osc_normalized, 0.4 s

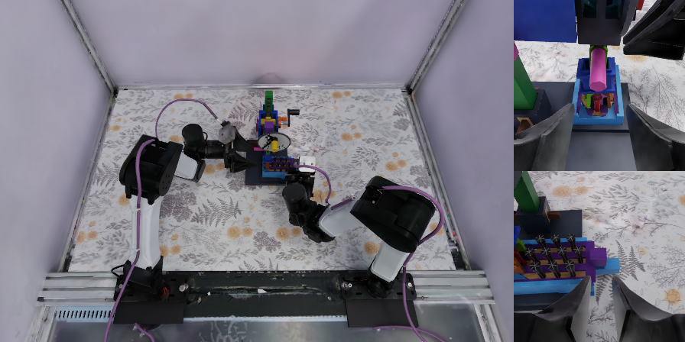R 321 -107 86, 98 -8 -17, -8 -100 2, 23. L 372 27 101, -1 -100 -1, -100 1 1, 52. Camera -192 20 958, 51 0 -86, -1 -100 0

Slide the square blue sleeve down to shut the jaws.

[0.000, 0.000, 0.000, 0.000, 0.000, 0.000, 0.47, -0.001, -0.006, -0.003, 0.000, 0.000, 0.000, -0.19]
